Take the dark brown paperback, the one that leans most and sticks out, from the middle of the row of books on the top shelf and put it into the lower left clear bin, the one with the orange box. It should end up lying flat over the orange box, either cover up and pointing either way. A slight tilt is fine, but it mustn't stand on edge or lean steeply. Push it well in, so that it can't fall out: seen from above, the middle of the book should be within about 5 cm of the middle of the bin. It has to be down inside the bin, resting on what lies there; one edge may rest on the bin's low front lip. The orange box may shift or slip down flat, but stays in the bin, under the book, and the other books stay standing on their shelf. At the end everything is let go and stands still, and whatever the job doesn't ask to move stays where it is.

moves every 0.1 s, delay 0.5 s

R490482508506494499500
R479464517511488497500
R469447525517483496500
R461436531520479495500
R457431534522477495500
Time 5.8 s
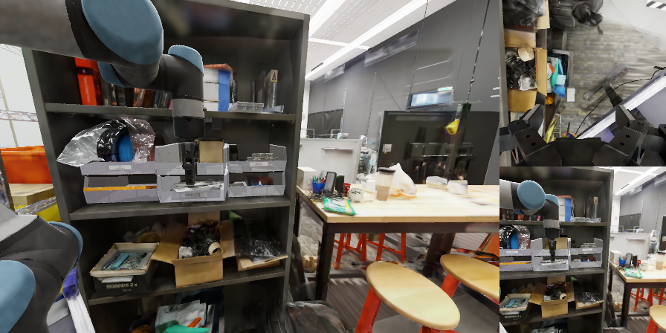C512 R461533354498600500525500403085

R455429536523476495500
R464445528518481496500
R464445529518481496500
R463444530518480496500
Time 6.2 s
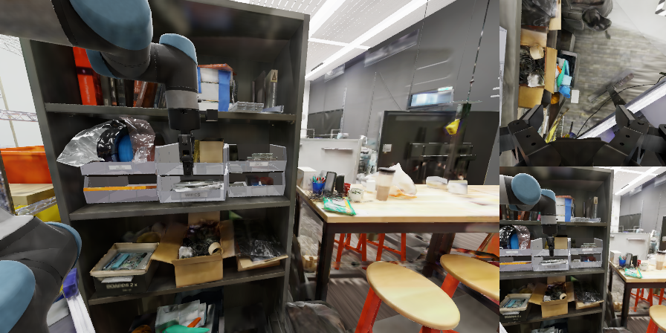C512 R456525358500600509535508407085

R459440534520479496500
R456435537521477495500
R454433540523476495500
R453432541523475495500
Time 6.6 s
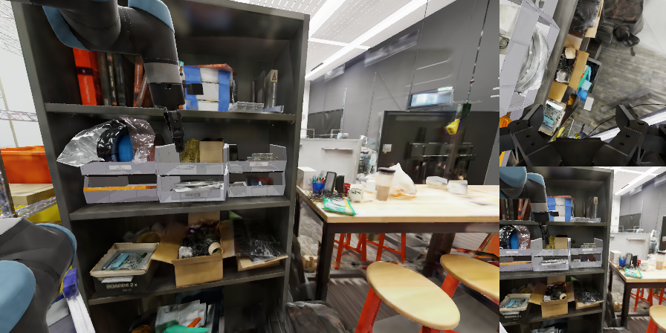C512 R447509366501597526551522417085

R452432543524475495500
R462449532518481496500
R462449533518481496500
R462449535518481496500
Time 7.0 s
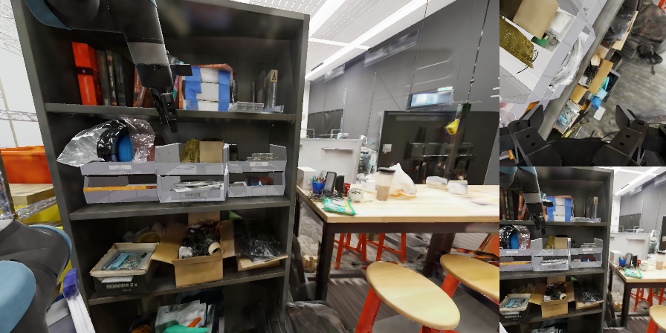C512 R438495374499591542565532432085

R459445539520479495500
R455441543522477495500
R453439546523476495500
R452439547523475495500
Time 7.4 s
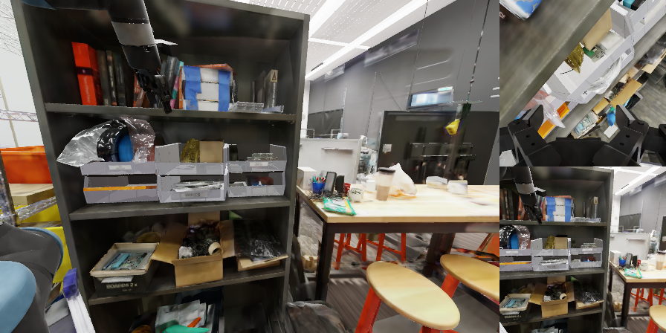C512 R428480383493582556578540451085

R451439548523475495500
R451440549523475495500
R450441550523475495500
R461455538518481496500
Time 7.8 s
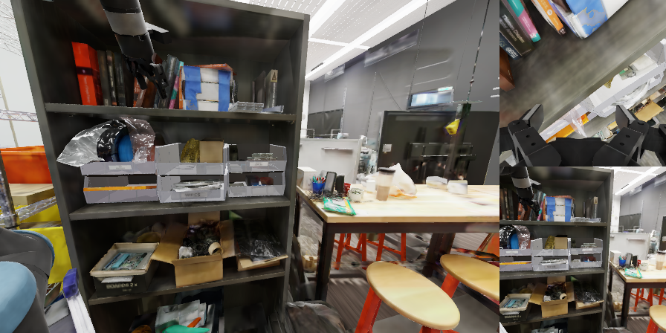C512 R418467393486572568586542473085

R473470526512487497500
R484483515507492498500
R491492507503496499500
R495497503
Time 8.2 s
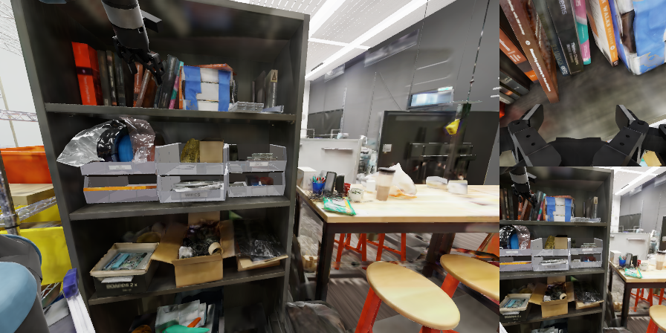C512 R407452405474559576591541499085

R497499502
R498500501
hold
hold
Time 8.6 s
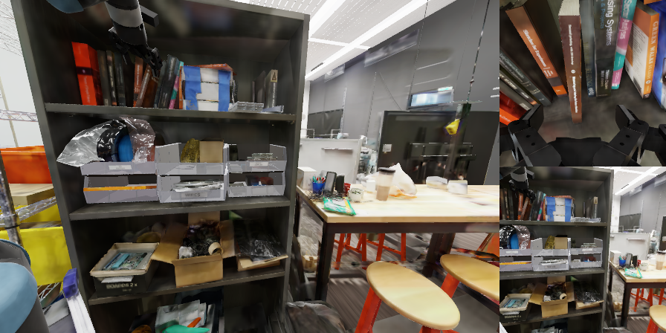C512 R401445411468552579592538513085

hold
hold
hold
R500500505500500500485
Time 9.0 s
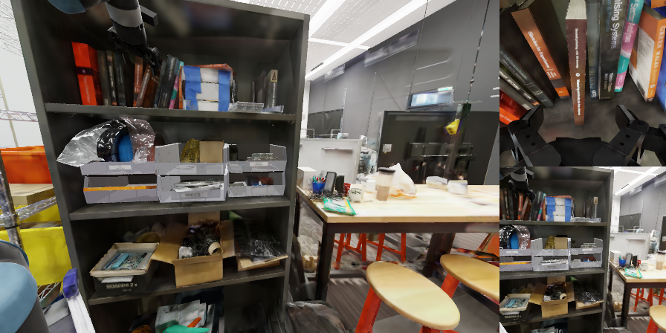C512 R400444411467552579592538514085

R499499511500500500485
R498498517500500500485
R498498521
R498498522501501500491
R498498522
R498498521
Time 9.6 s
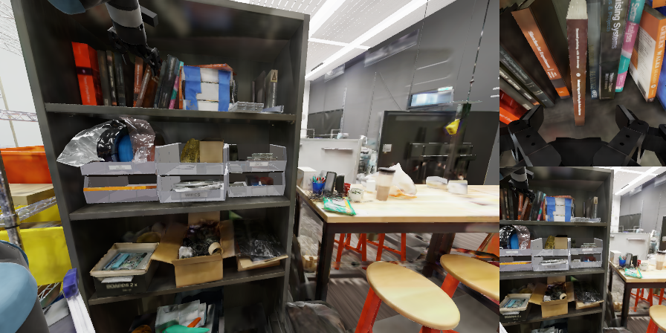C512 R400444412466552579591538514085

R499498519500501500485
R499498517500501500485
R499498516500501500485
R499498514
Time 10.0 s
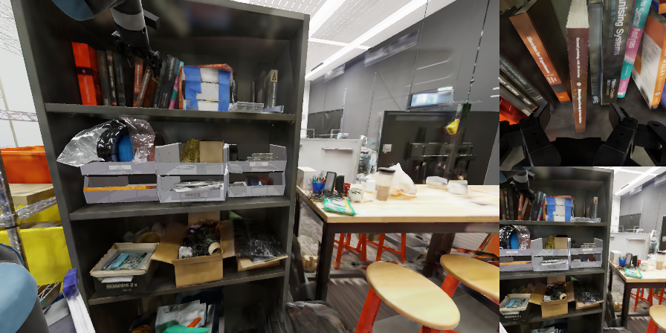C512 R399444417466552579591538514070

R500499513500501499491
R500499512
R500499511
R500499510
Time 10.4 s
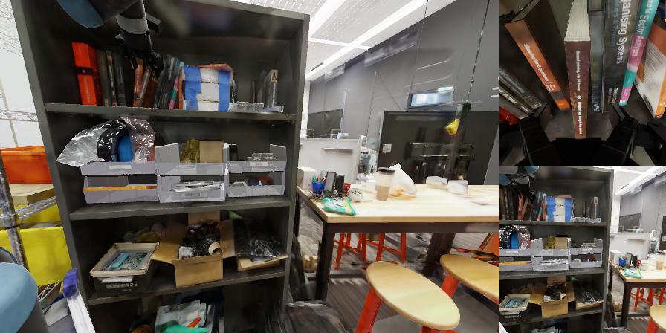C512 R399443421466551579591538514064

R500499509
R500499508
R501499507
R501500507
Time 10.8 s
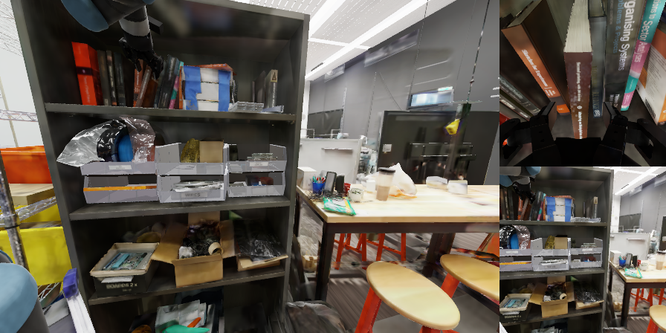C512 R398443424467551579591538514055

R501500506
R501500506
R501500505
R501500505
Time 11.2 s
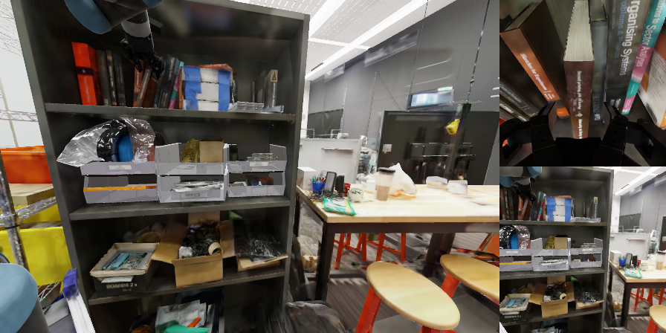C512 R398443426467551579591538514055

R501500505
R501499505
R501499505
R501499505
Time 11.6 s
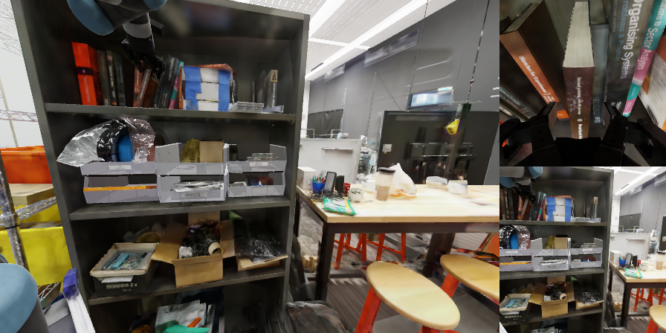C512 R398442427467551579591538514055

R501500504
R501500504
R501500504
R501500503500502500460
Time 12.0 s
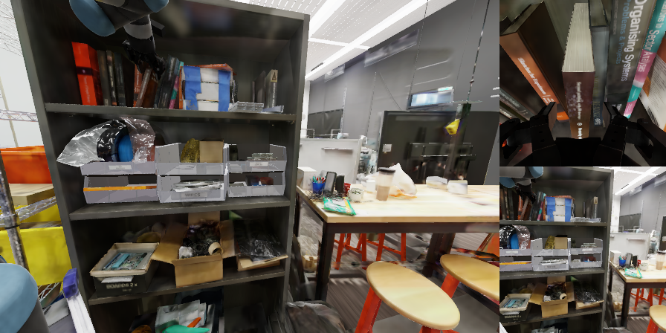C512 R398442428467551579591538514055

R501500503500502500460
R501500502500501500460
hold
R501501501500501500460
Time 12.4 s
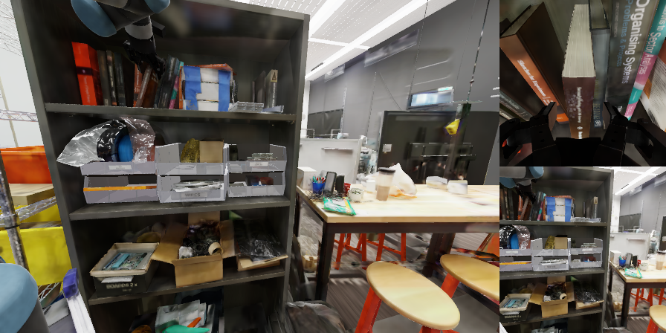C512 R397442429467551579591538514055

R501500501500501500465
R501500500500501500479
R501500500500500500481
R501500500500500499481
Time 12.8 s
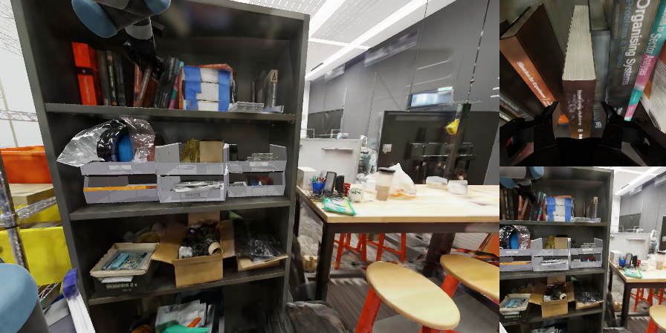C512 R397442430467551579591538513035

R501500500500500499481
hold
hold
hold
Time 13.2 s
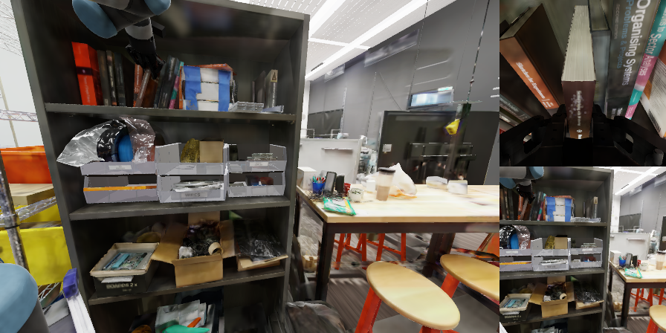C512 R397442430468551580592538513019

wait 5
R500495493501501500490
R500490487502502501490
R501490481
R502491477
R502493475
R502496474
R501497473
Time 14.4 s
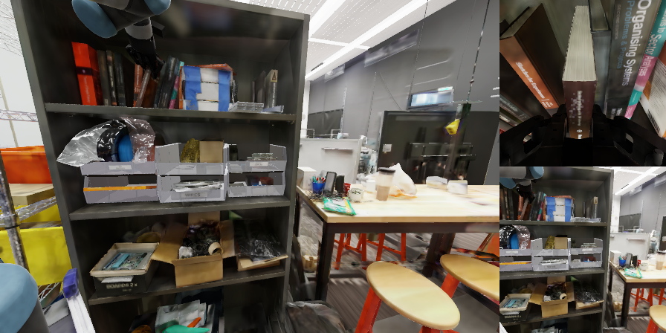C512 R398442429468551580592538513019

R501498473
R501498474
R501498474
R501498474
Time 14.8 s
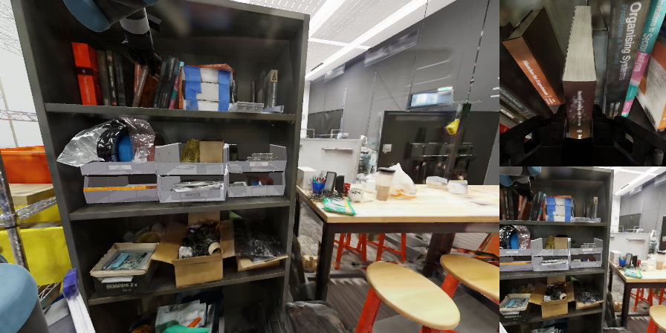C512 R398440424469550581592538511020

R501498474
R501498474
R501498474
R501498474
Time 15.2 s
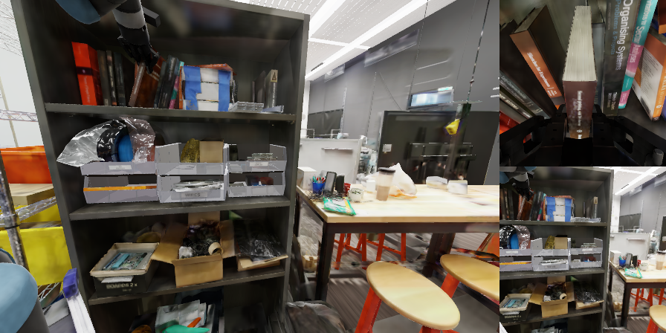C512 R399440419470550581592538511020

R501499475
R498497475501500499490
R496496475501501498490
R494494475502503497490
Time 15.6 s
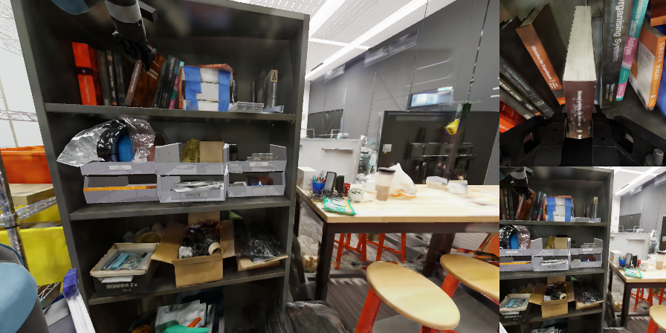C512 R400440413470550581592538511020

R493493475502504496490
R493493475502504496490
R493493476501505496490
R492493476501505496490
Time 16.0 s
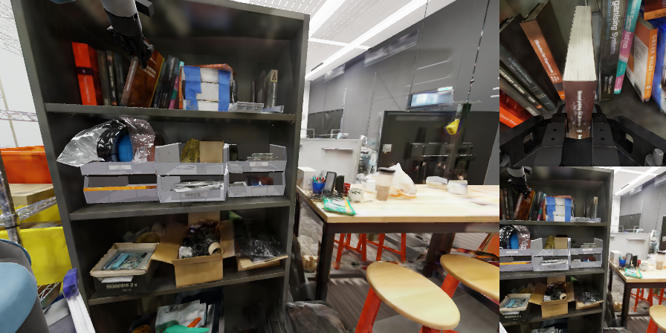C512 R401440407470550581592537511020

R492494476501505496490
R493495480501504497490
R493496480501504496490
R492496479501504496490
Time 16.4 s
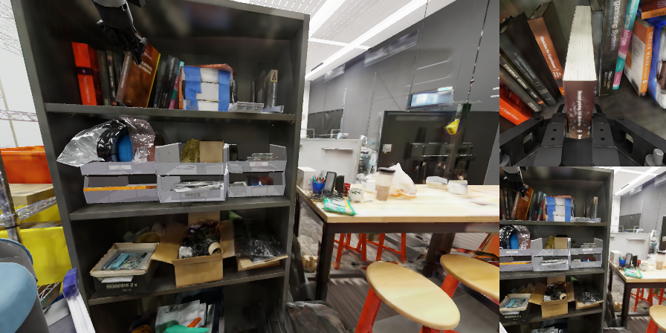C512 R399438401474550583594534508020

R492496478501504496490
R491495476501505496490
R491495476501505495490
R491495475501505495490
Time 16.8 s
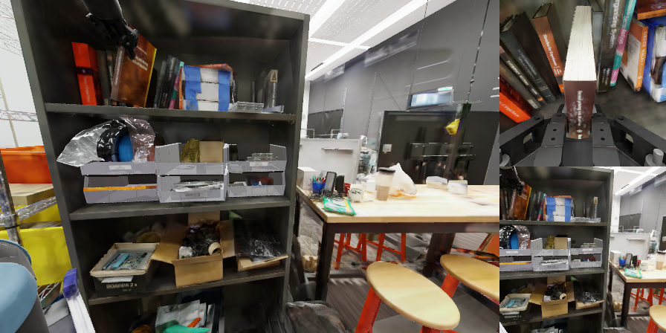C512 R398437396479551584595531504020

R491495475501505495490
R491495475501505495490
R493496480501504496490
R493497480501504496490
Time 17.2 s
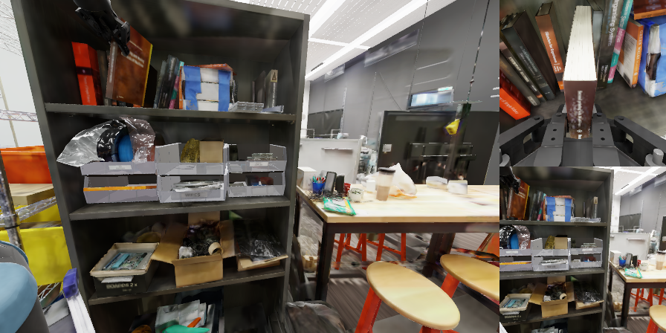C512 R397436392485551585596528501020

R493499480501504496490
R493500478501504496490
R493500476500505496490
R493501475500505495490
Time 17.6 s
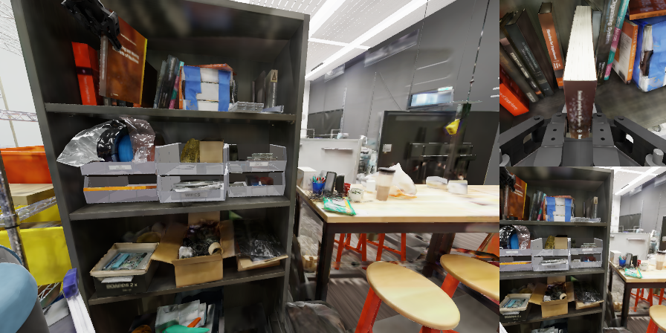C512 R395435386491551585597524497020

R493501475500505495490
R492501475500505495490
R492501475501505495490
R494500480501504496490
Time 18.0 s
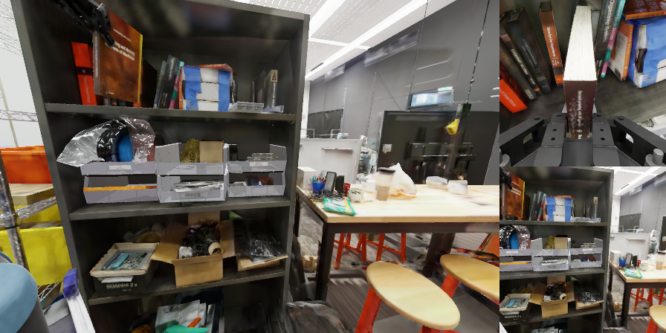C512 R394435381495551586598520493020

R494490471498507493490
R495481462496511489490
R495468446494515486490
R495458434493518483490
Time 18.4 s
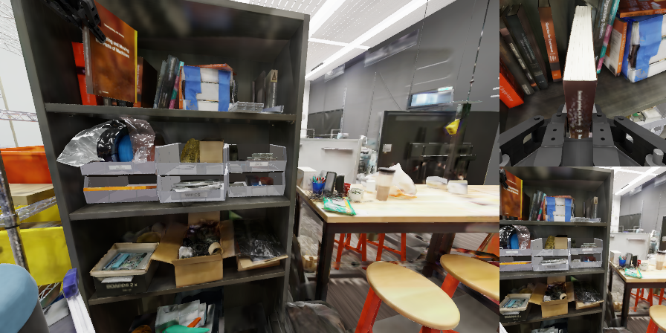C512 R392436376501552586598516488020

R496450425492518482490
R498458440495514486490
R499455439495513486490
R500454437496513486490
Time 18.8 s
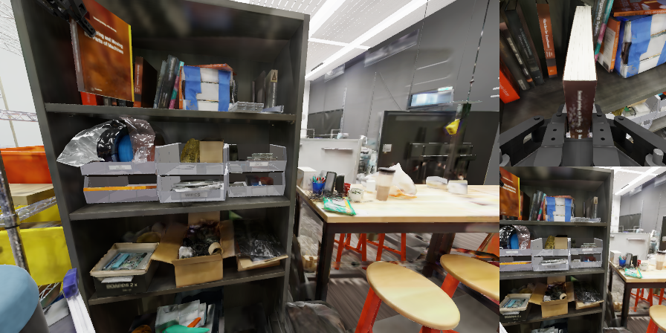C512 R391434369511554584598509481019

R499453434495514486490
R500460445497511488490
R501470461499507491490
R501480475500504494490
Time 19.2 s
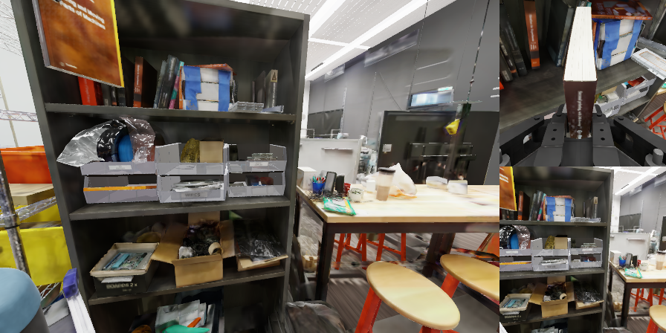C512 R390424353530557576594495467019

R501489487500502497490
R501494493
R501497497
R501498498
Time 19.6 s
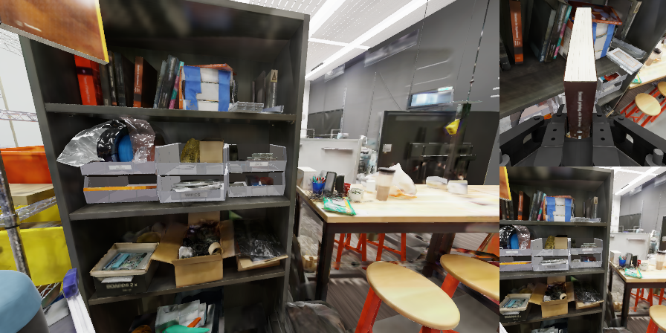C512 R389415339543557570589484458019

hold
hold
hold
hold
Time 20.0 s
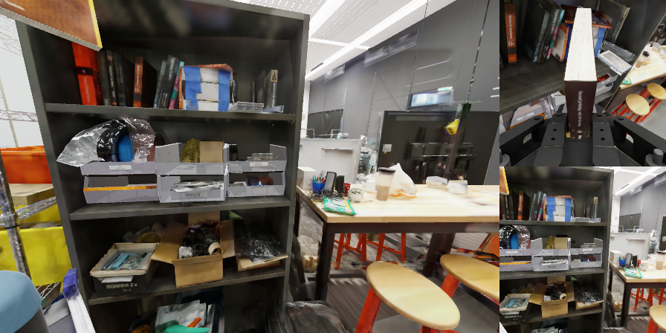C512 R389412336546556569588482456019

hold
R499502501501501501490
R496507504502502502490
R491515507504504506490
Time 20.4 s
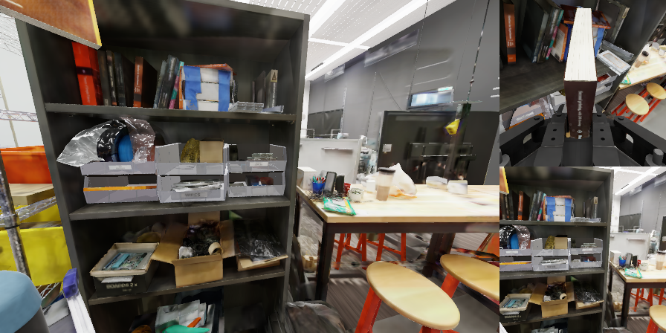C512 R390412335546556569588482456019

R486526511506507509490
R480537515508510514490
R476550518510513518490
R472562520511516521490
R470574521513518524490
R469585520514520527490
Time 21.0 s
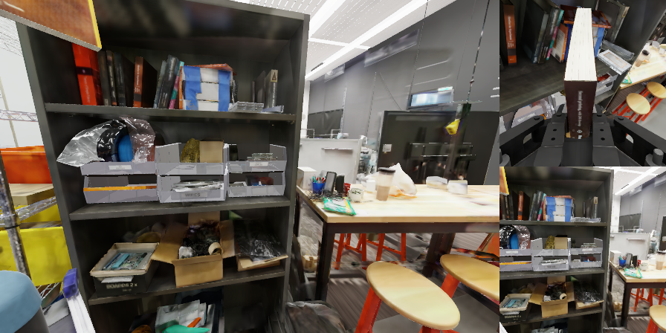C512 R388414336546556569588485454019

R470595519515522529490
R472604516515523530490
R475611513516523531490
R479615509515524531490
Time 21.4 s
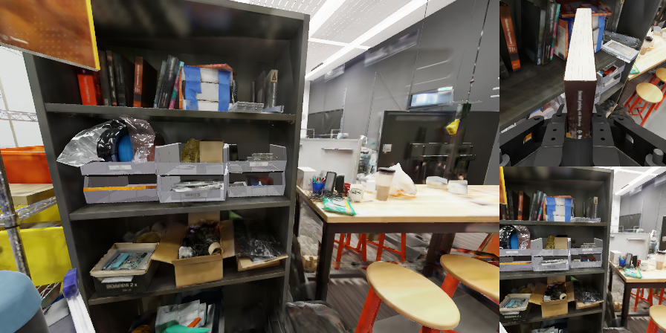C512 R382426341545557569583502444019

R483617505515524530490
R488616501515523529490
R492613497514522528490
R496606494513520526490
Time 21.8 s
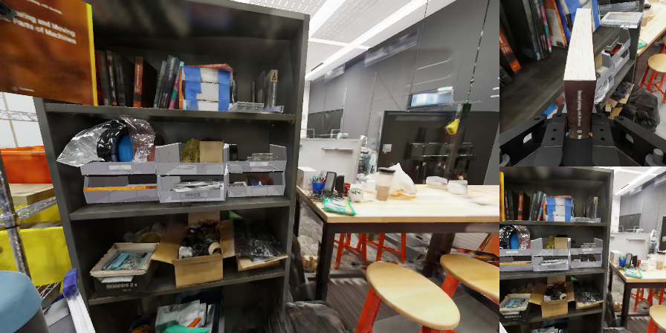C512 R375448346544558568568528432019

R499596492511518523490
R501584491509516520490
R502568491507513516490
R502550493505510512490
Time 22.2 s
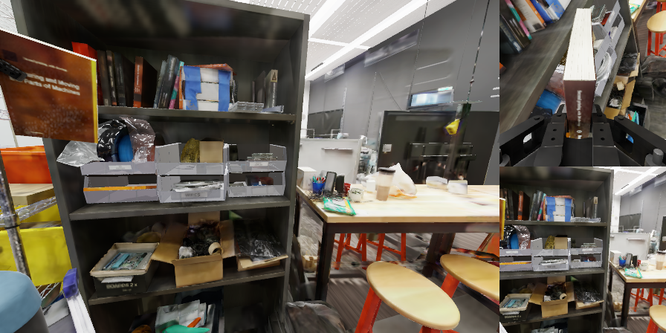C512 R371475348543560567544552426019

R502533495503506508490
R501520496502503505490
R500511497501502503490
R500507498
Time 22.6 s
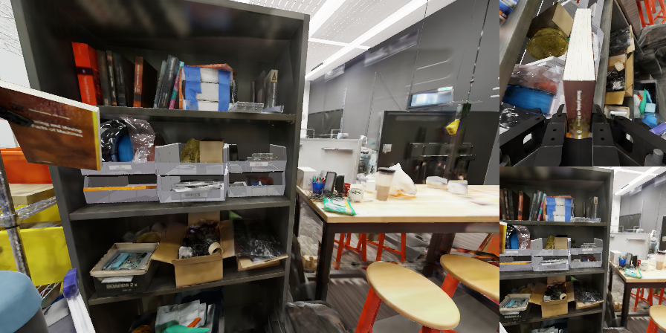C512 R371497346542561567522565427019

R500504498
R500503499
R500502499
hold
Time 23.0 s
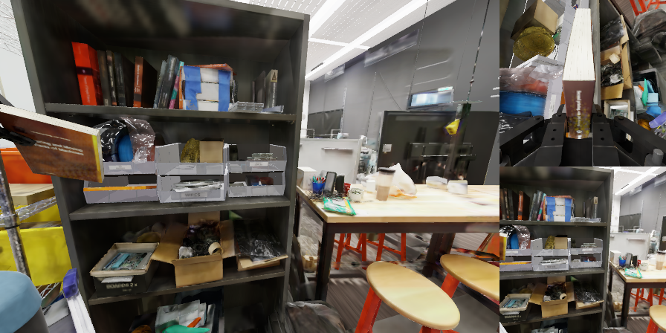C512 R372505345542562567514568428019

hold
hold
hold
hold
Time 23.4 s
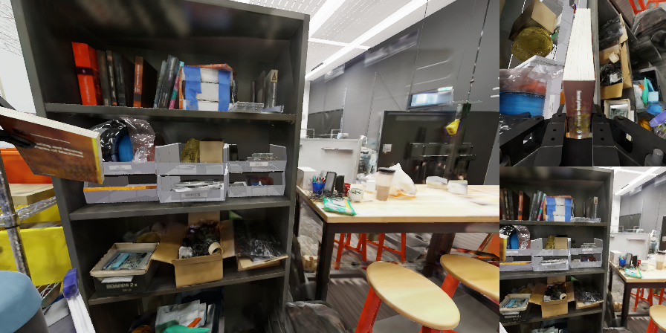C512 R372505345542562567513568428019

R500504504502500500490
R500509508504500500490
R500513511506500500490
R501516514508500500490
R501517516509501500490
R501518516509501500490
R502518517509501500490
R502516515508501500490
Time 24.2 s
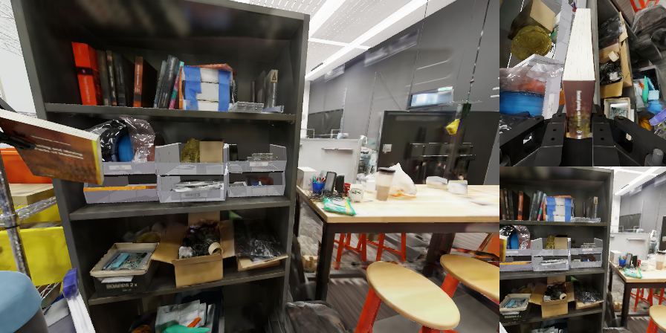C512 R371507346541561568513569429019

R502516515507501500490
R502515516507501500490
R501516517507502500490
R501516518507502500490
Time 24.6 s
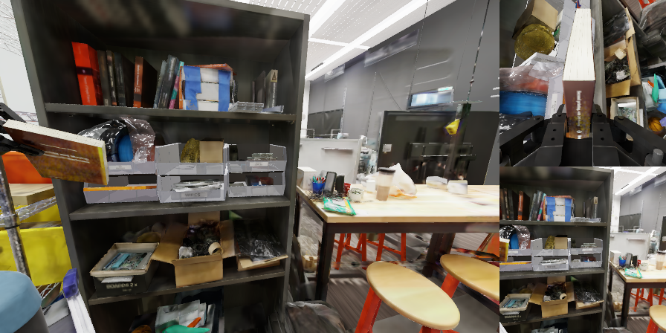C512 R371511349541557572512574434019

R501517518507502500490
R502517518508502499490
R502517518508501499490
R502516517507501499490
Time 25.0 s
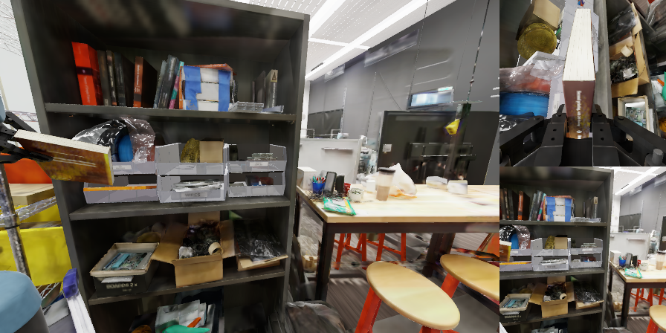C512 R371515353540553575511578439019

R501515518507501500490
R501515518506502500490
R500515518506502500490
R500516519506502500490
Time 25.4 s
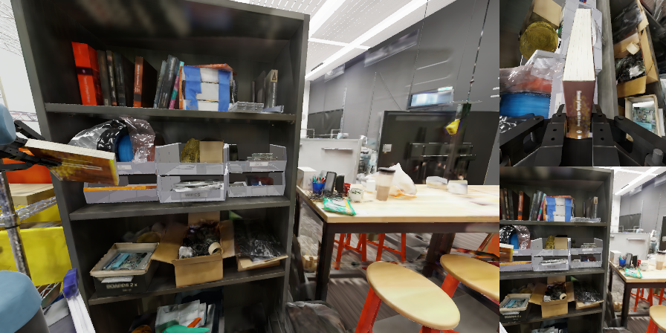C512 R371519357541548577510582443019

R499516519506502499490
R499516519506502499490
R499516519506502499490
R500515517505502499490
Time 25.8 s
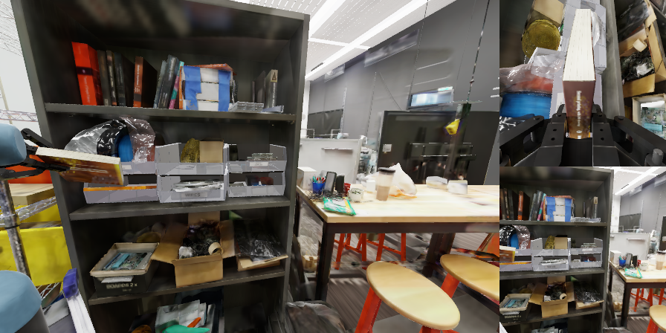C512 R371523361541544580509585448019

R500515517505502500490
R499515518505502500490
R499515519505501500490
R499515519505501499490
